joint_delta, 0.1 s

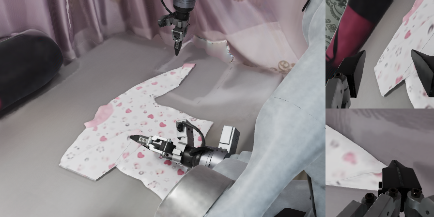R joints 36 55 -109 72 135 -41 14, 561 -274 53, 9 4 -99, 17 -98 -2, 0. L joints 32 -36 74 -108 -18 19 -77, 408 201 86, 98 -4 -17, -16 -57 -80, 55. Camera 22 733 719, 40 -67 -63, -86 -51 0

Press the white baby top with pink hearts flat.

R518522455496506497476500 L500500500500500500500501
